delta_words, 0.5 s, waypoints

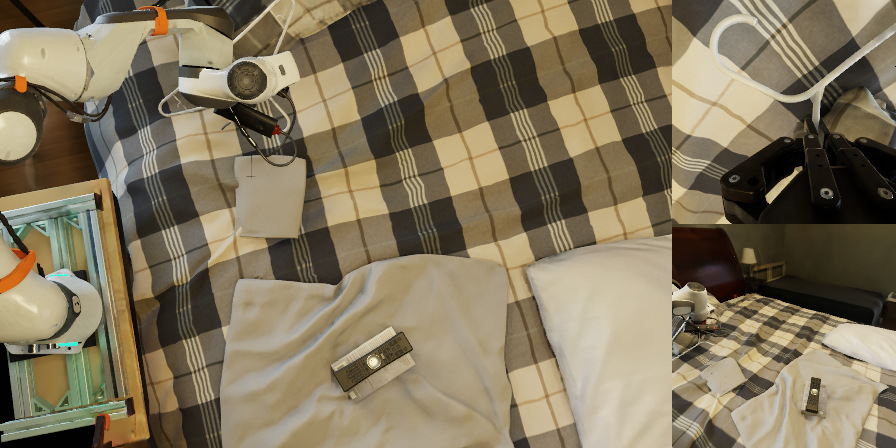R -165 1343 542, -3 93 37, -90 -18 39, 7. Camera 1487, 0 99 15, 100 0 0

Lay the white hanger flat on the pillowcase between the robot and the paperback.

R right 4 up 29 near 177 tipnear 4 cw 30 tipleft 10 close 7
